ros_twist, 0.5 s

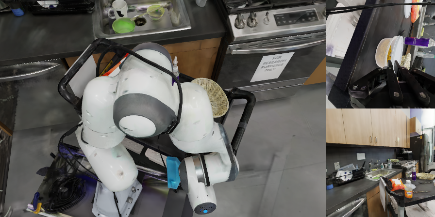R 206 -232 64, 80 29 -53, 50 18 85, 11. Camera -230 -234 1078, 49 12 -86, 24 -97 0

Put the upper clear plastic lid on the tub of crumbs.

twist: {linear: {x: -0.001, y: 0.000, z: 0.000}, angular: {x: -0.01, y: 0.00, z: -0.01}}
gripper: {position: 0.024}
